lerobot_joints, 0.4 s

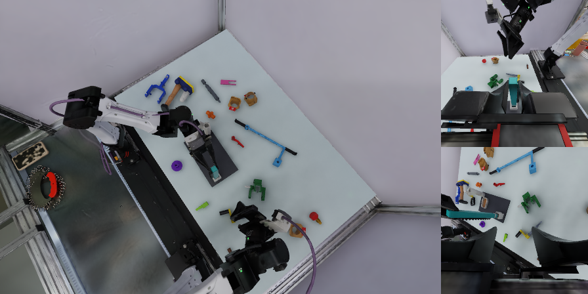R joints -10 65 53 -37 -38 -2, 283 -246 193, 61 52 -60, 30 -85 -43, 85. L joints -35 95 52 44 58 -1, 265 -57 236, -6 -100 1, -100 6 0, 20. Camera 217 -169 955, 15 21 -97, 81 -59 0
{"right_j1.pos": -10.0, "right_j2.pos": 65.0, "right_j3.pos": 53.0, "right_j4.pos": -37.0, "right_j5.pos": -38.2, "right_j6.pos": -1.9, "right_grip.pos": 100, "left_j1.pos": -35.3, "left_j2.pos": 95.3, "left_j3.pos": 52.0, "left_j4.pos": 43.5, "left_j5.pos": 58.3, "left_j6.pos": -1.0, "left_grip.pos": 24}

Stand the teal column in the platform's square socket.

{"right_j1.pos": -10.0, "right_j2.pos": 65.0, "right_j3.pos": 53.0, "right_j4.pos": -37.0, "right_j5.pos": -38.2, "right_j6.pos": -1.9, "right_grip.pos": 100, "left_j1.pos": -35.8, "left_j2.pos": 96.4, "left_j3.pos": 50.6, "left_j4.pos": 46.1, "left_j5.pos": 56.8, "left_j6.pos": -1.0, "left_grip.pos": 0}
